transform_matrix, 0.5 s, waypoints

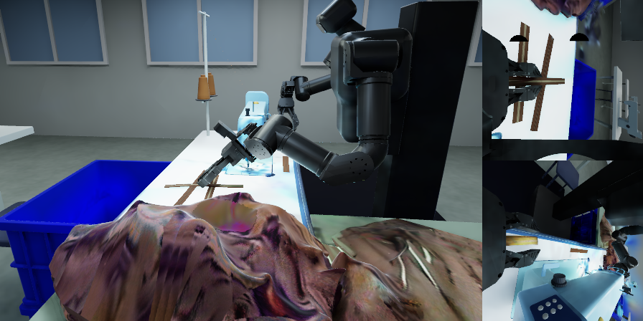R 194 -409 69, -10 70 -71, 99 14 0, 49. L 503 185 19, 71 8 -70, 11 -99 0, 24. Camera 266 1211 446, 10 -94 -32, -99 -10 0
right matrix: -0.102 0.989 -0.102 0.194 0.698 0.145 0.701 -0.409 0.708 0.000 -0.706 0.069; gripper: 0.049
left matrix: 0.694 0.110 0.711 0.503 0.078 -0.994 0.078 0.185 0.716 0.001 -0.699 0.019; gripper: 0.024

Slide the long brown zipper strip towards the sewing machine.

right matrix: -0.101 0.990 -0.103 0.194 0.699 0.144 0.701 -0.408 0.708 -0.001 -0.706 0.069
left matrix: 0.700 0.112 0.705 0.501 0.076 -0.994 0.082 0.186 0.710 -0.003 -0.704 0.024; gripper: 0.011
